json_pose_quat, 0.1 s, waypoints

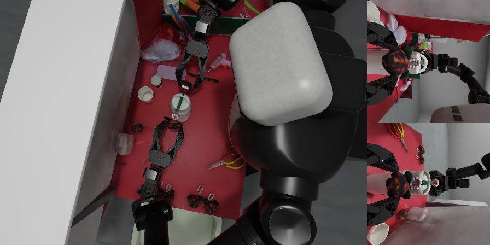R 252 -108 232, 14 92 -38, 99 -15 1, 53. L 274 48 232, -16 -99 -4, -99 16 0, 54. Camera 215 131 996, 3 -12 -99, -98 -18 0
{"right": {"position": [0.252, -0.108, 0.232], "rotation": [0.362, -0.628, -0.543, -0.424], "gripper": 0.053}, "left": {"position": [0.274, 0.048, 0.232], "rotation": [0.528, 0.468, -0.547, 0.451], "gripper": 0.054}}

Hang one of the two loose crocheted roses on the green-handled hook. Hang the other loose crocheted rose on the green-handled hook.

{"right": {"position": [0.252, -0.102, 0.231], "rotation": [0.365, -0.627, -0.543, -0.423], "gripper": 0.047}, "left": {"position": [0.272, 0.042, 0.232], "rotation": [0.529, 0.467, -0.547, 0.451], "gripper": 0.047}}
